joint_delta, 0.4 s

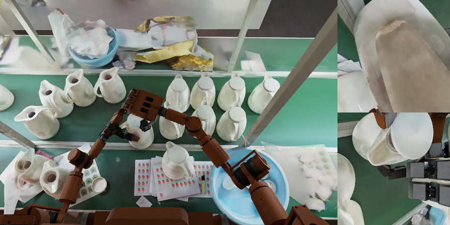R joints 151 -99 -138 -42 121 31 -95, 537 118 226, -1 -9 -100, -96 -27 3, 47, tips -129 -47 137, -173 -124 123, -119 -129 129, -96 -155 116. L joints -92 -77 -83 78 46 29 65, 517 140 125, -49 -76 -42, 76 -14 -64, 89, tips -127 31 147, -188 154 115, -162 182 115, -131 203 105. Camera 27 -47 1271, 47 2 -88, 1 -100 -2

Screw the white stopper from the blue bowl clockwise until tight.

R482529440390326343717498t500501500r501501500 L500500500500500500500498t500500500i500500500m500500500r500500500
